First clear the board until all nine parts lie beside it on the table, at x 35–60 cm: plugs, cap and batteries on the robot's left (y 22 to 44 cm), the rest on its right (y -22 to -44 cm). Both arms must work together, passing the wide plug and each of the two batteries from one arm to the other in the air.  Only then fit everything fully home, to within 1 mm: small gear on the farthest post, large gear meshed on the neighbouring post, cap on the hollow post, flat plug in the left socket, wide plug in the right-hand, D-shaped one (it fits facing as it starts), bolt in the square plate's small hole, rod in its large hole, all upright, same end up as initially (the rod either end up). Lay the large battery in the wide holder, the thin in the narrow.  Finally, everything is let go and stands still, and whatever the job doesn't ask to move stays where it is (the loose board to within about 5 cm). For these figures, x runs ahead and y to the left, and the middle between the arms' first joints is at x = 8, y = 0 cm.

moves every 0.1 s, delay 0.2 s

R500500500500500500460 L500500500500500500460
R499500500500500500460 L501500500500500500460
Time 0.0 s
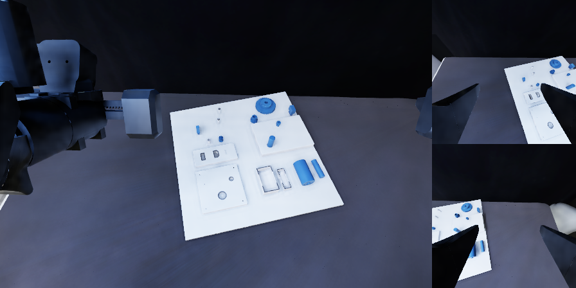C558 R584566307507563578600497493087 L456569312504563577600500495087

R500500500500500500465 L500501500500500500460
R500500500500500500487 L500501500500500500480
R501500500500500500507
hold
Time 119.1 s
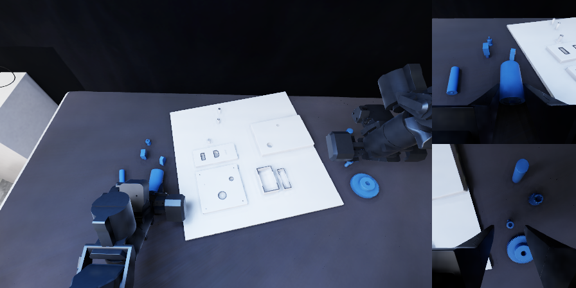C558 R579624315501598520600500497043 L454631301502553585600501497029

L500500500500500500511
hold
hold
hold
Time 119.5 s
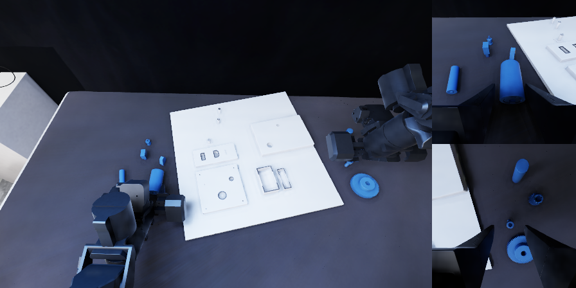C558 R579624315501598520600500497043 L454632301502553585600501497043

hold
L500480499
L499461499
L501470501492502501500
L501485505485504501500
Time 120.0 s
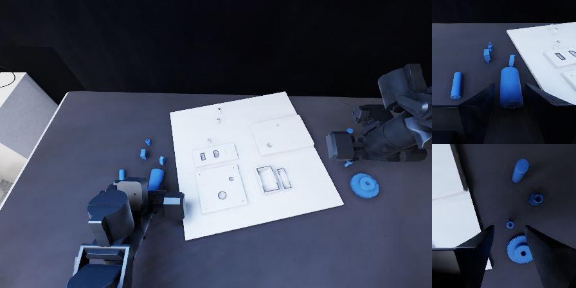C558 R579624315501598520600500497043 L454625300502554584600501497043

L501493506482505501500
L501494505481505502500
L501495505481505502500
L501494506481505502500
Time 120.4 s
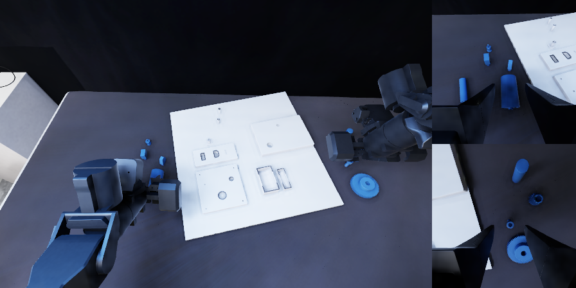C558 R579624315501598520600500497043 L455620302506569572600501492043

L501494506481505503500
L501494505481505503500
L500497502489503502500
L500498502497501501500
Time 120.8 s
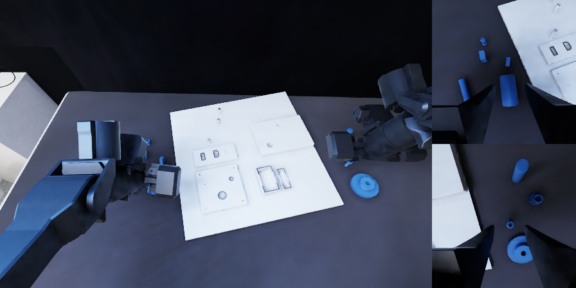C558 R579624315501598520600500497043 L455618304508588547599500484043

hold
hold
hold
hold
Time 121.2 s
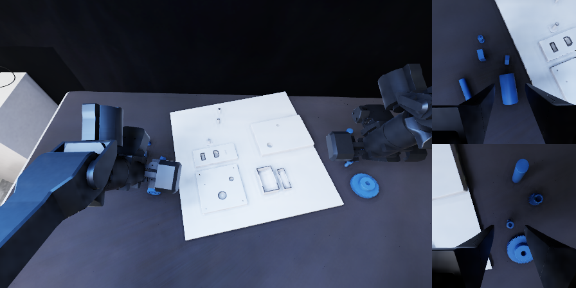C558 R579624315501598520600500497043 L455618304507589545598501483043

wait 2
L501500503499501500500
L501502512494502501500
L502505522489503502500
L503509528486504503500
L503514529486505504500
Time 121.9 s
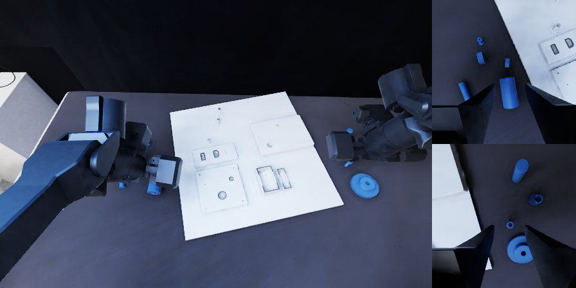C558 R579624315501598520600500497043 L455618308507591540598500481043

L503514525488505503500
L503511516491503502500
L501505506496501501500
hold
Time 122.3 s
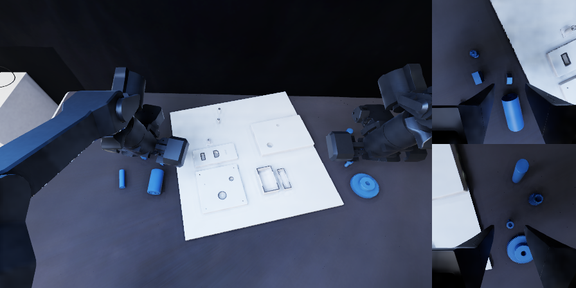C558 R579624315501598520600500497043 L457623319505598521597500474043

hold
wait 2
L500508500500501500500
L500521500500503500500
L501525500500503500500
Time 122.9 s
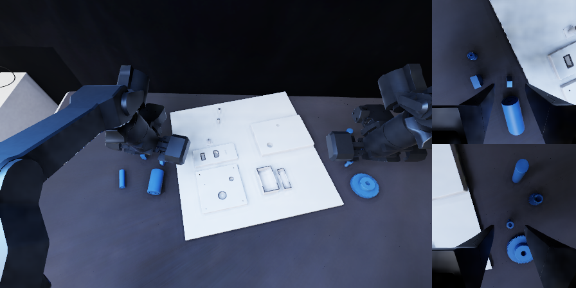C558 R579624315501598520600500497043 L457625319505598520597500474043

L500515500
L501503500
hold
hold
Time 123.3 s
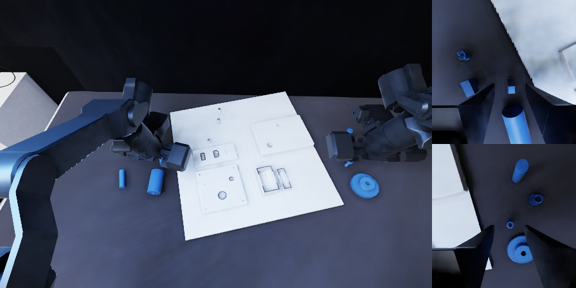C558 R579624315501598520600500497043 L457631319505598520596501471043

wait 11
L500499500500500500460
L500499500500500500460
L499500500500500500471
L500500500500500500493
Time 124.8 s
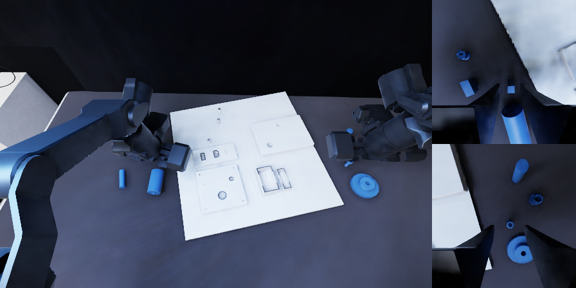C558 R579624315501598520600500497043 L457631318506598520596500471018

L500500501500500500494
L500500500500500500494
L500500500500500500494
L500492500
L500483499
L508478500499492500494
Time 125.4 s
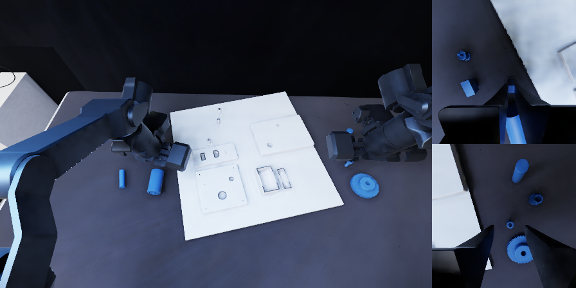C558 R579624315501598520600500497043 L457631319506598520596500471006

L516478501499484500494
L512487501499488500494
L503495501500496500494
hold
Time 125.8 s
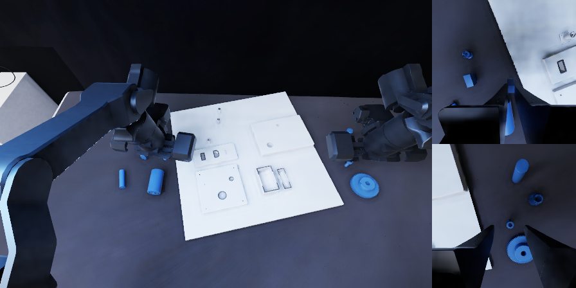C558 R579624315501598520600500497043 L461623319503598519599500483006

hold
hold
hold
L503500500500499500494
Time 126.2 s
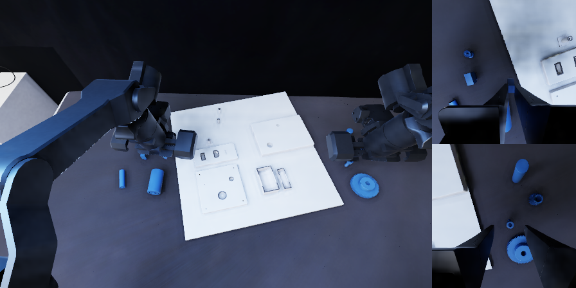C558 R579624315501598520600500497043 L461622319502598519599501484006

L510501502499496499494
L518502503498492499494
L526503504498488499494
L532503504498486499494
L534503503498485499494
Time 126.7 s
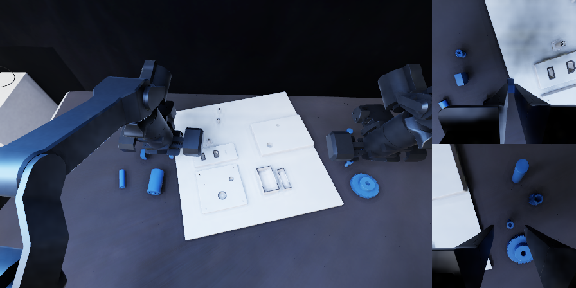C558 R579624315501598520600500497043 L466623320502598518600500492006

L534504502498485499494
L530504500498487499494
L525503500499490499494
L515501500499493500494
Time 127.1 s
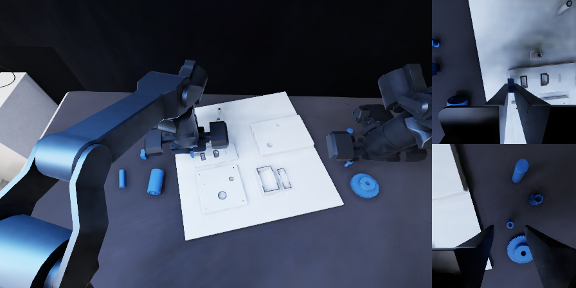C558 R579624315501598520600500497043 L481625320499599515599499514006

L506500500500497500494
hold
hold
hold
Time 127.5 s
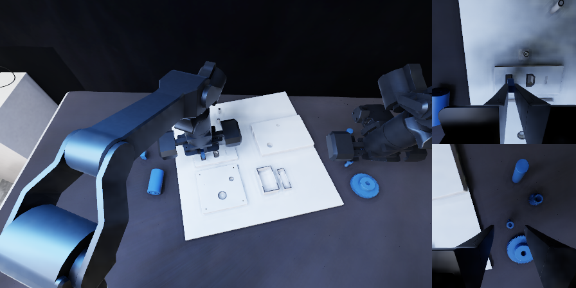C558 R579624315501598520600500497043 L485626320497599514598500520006

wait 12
R501502500500500500490 L499502501
R501504501500500500490 L499503501
R500503500 L499503500
R500503500 L500503500
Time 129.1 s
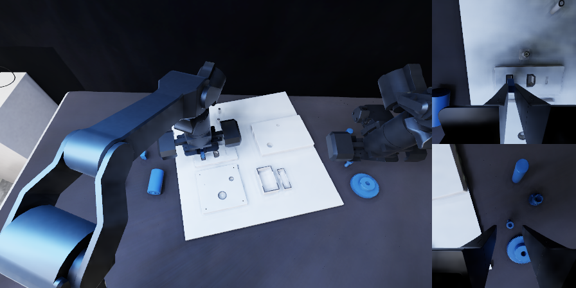C558 R579625315501598521600500497032 L484626320497599514598500520006

R501505499 L501503500
R500504500 L500502500
R500503500 L499501501
R500503500 L500502501
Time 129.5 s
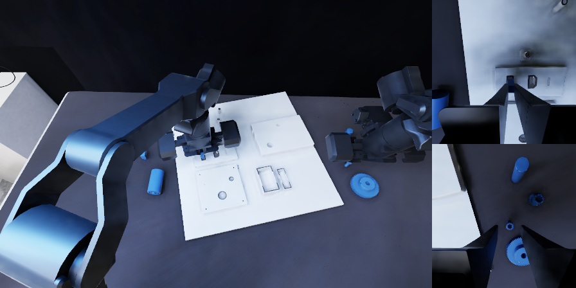C558 R580626315501598521600500497032 L484627320497599514598500520006

R500503500
R501504500 L500501501501500501494
R500505500
R500503500
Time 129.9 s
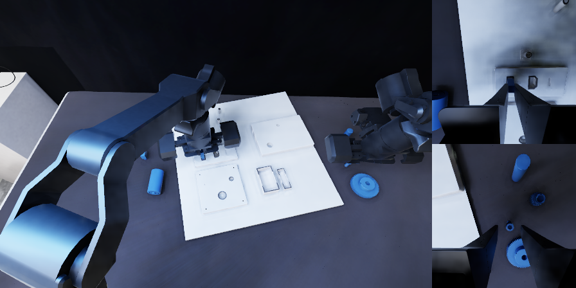C558 R580627315501598521600500497032 L484627321497599514598500520006

R500503500 L500501500502499500494
R500504500 L500501501504499501494
R500503500 L500501500503500501494
R500504499 L500500500504500501494
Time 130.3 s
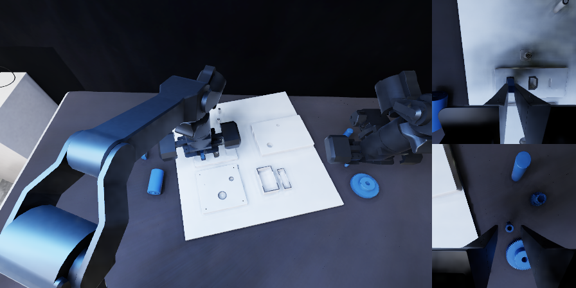C558 R580628315501598521600500497032 L484628321497599516598500520006

R501504499 L500501499506500501494
R500503500 L500501500504500501494
R500504500 L499502500
R500505500 L500503500
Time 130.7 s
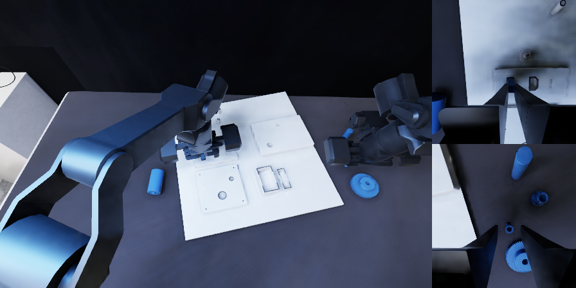C558 R580630315501598521600500497032 L484628320495597522598501519006

R500503500 L500503500
L500503500
L500504500
L499504500
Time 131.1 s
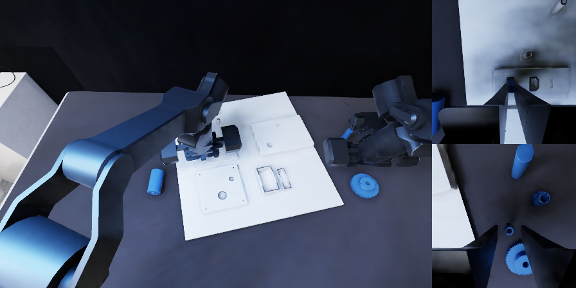C558 R580631315501598521600500497032 L484629320495597522598500519006

hold
hold
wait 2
R500500500499500500475 L500500500501500500526
R500500500499500500475 L500500500501500500526
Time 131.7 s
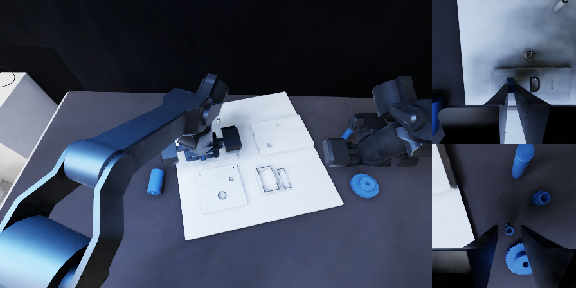C558 R580631315501598521600500497032 L484630320495597522598500519006

R501499501500500500488 L500501500500500500522
hold
hold
hold
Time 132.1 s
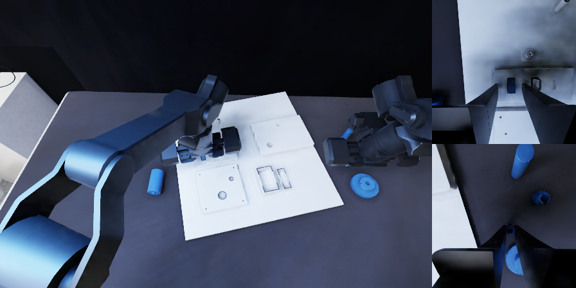C558 R580631315501598520600500497009 L484630320495597522598501519032

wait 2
R500491500 L500494501
R500481500 L500490499
R488475498499503501500 L500483500
R478473496496507501500 L499479500
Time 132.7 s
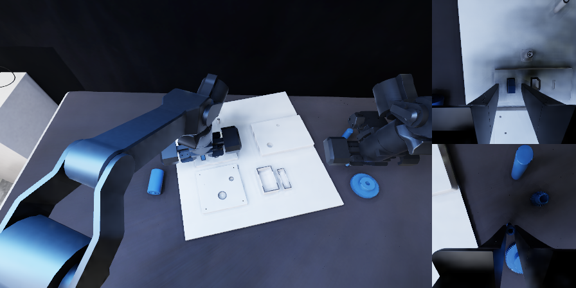C558 R580629315501598520600500497009 L484629320495597522598501519031

R472473495495509501500 L499478500
R473473495495510500500 L500477500
R473473496495509501500 L500478499
R473472496494508501500 L501478499
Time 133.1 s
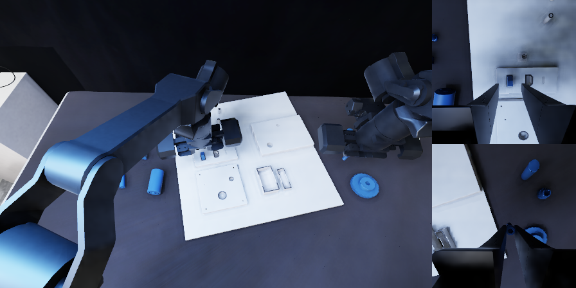C558 R572618314502599515599500488009 L484621321495597522598501519031

R484483497497505501500 L500486500
R495495498 L500495501
hold
hold
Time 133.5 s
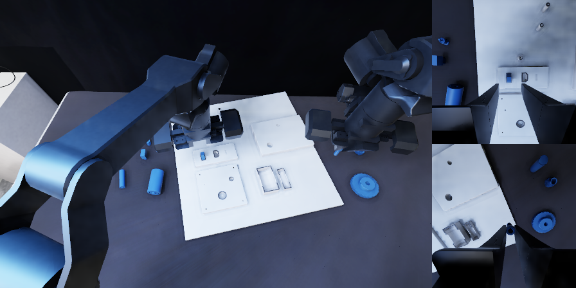C558 R564610313502600509598500479009 L484614321495597523598501519031

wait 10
L494502501
L480505505499502500500
L460510509498503501500
L444513510498504501500
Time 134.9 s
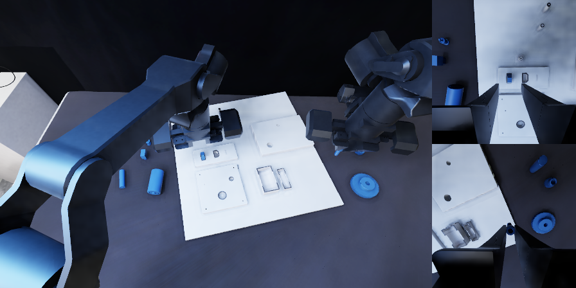C558 R564610313502600510598500479009 L483615321495597522598500519031

L435516508497505501500
L433516504497505500500
L439513500498505500500
L450511496499505500500
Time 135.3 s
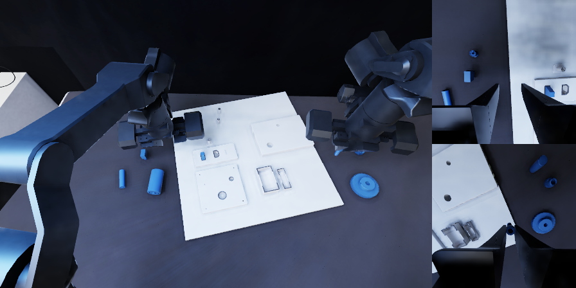C558 R564610313502600510598500479009 L460620324496598519599501514031

L469507497500503500500
L488503499
hold
hold
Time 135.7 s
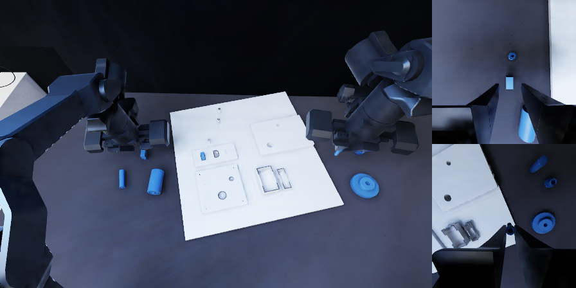C558 R564610313502600510598500479009 L443624323498598518600500508031

hold
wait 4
R492502502500497500500
R471506506500489500500
R443513508500480500500
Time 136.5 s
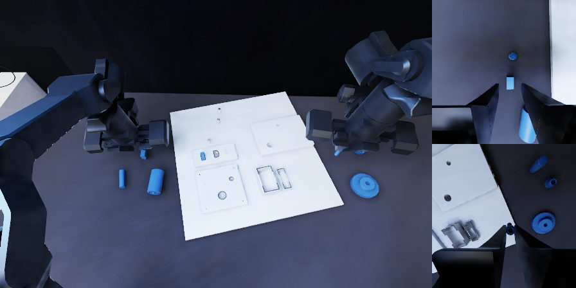C558 R563610313502600510598500479009 L443624323498598518600500508031

R419518505501472500500
R404523497501467500500
R401524486501467500500
R408523478501469500500
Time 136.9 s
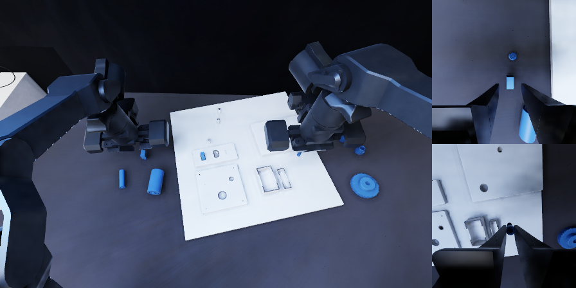C558 R534617314499599511599500516009 L443624323498598518600500508031

R425520475501475500500
R455514483500485500500
R482506493500494500500
R497501500
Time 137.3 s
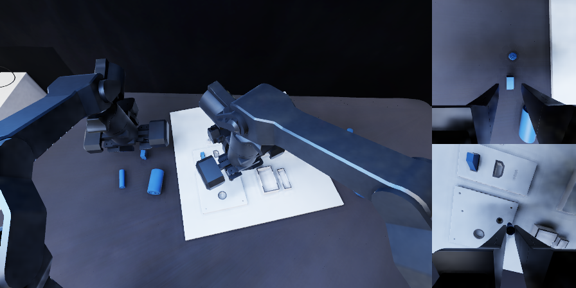C558 R503625305495599510587500549009 L443624323498598518600500508031

hold
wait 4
R501502500 L500502499
R502503499 L500503500
R502505499 L500504499
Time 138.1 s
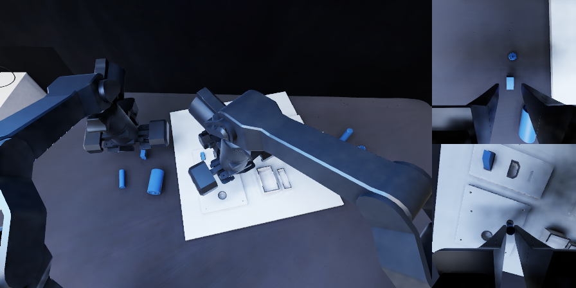C558 R503625305495599510587500550009 L443624323498598518600500508031

R501503500 L500504499
R500502501 L500505500
R500502500 L500504499
R500502500 L500505498
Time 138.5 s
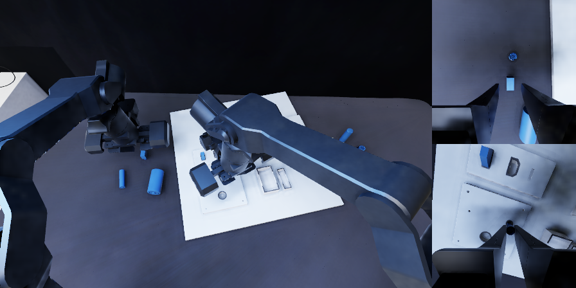C558 R503627305495599510587500550009 L443625323498598518600500508031

R500501500 L500505499
L500504500
R500502500 L500505499
R500501501501500500500 L500505499
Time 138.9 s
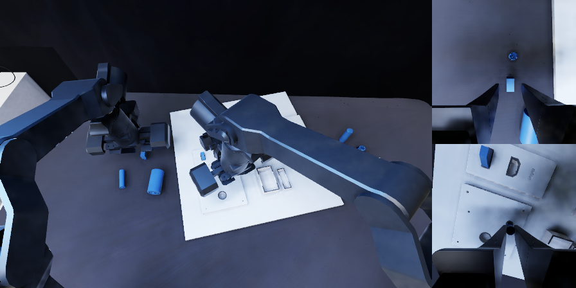C558 R503627305495599510587500550009 L443626323498598518600500508031

L500504499
R501501500502500501500 L500504500
R500501500504500502500 L500505500
R500500500504500502500 L500505499
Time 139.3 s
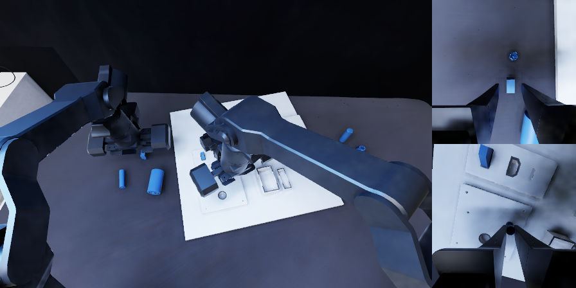C558 R503628305494599511587500550009 L443628323498598518600500508031

R500501499504500503500 L500504499
R500501499506500504500 L500504499
R501501500504500502500 L500504499
R501502500 L500504499
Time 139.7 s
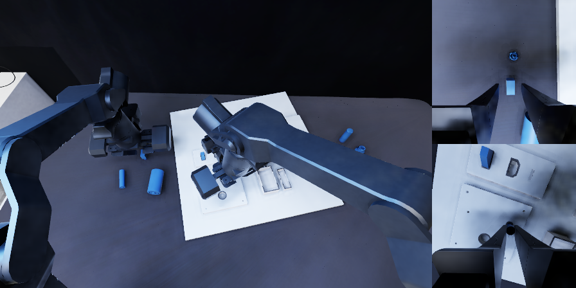C558 R503628305491598516587500550009 L443629323498598518600500508031

R500504500 L500505499
R500503499 L500504500
R500504500 L500503500
R500505500
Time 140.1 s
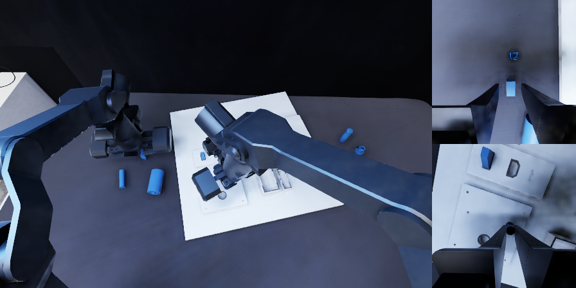C558 R503628305490598518587500550009 L443630323498598518600500508031

R500503500
R501502499
R500501499
hold
